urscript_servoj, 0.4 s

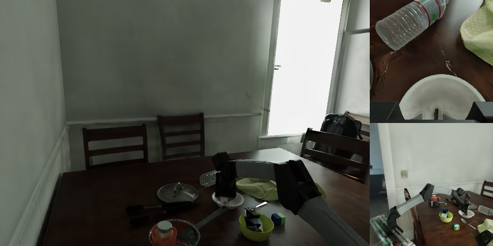R joints -23 158 140 -33 24 27, 567 -296 22, 38 -61 -70, -85 -52 0, 32. Camera 119 568 572, 60 -77 -22, -78 -62 3
servoj([-0.3994, 2.7566, 2.4462, -0.5696, 0.4252, 0.4668])
rq_move(144)

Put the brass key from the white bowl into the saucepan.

servoj([-0.4012, 2.7856, 2.4588, -0.5777, 0.4223, 0.4665])
rq_move(183)
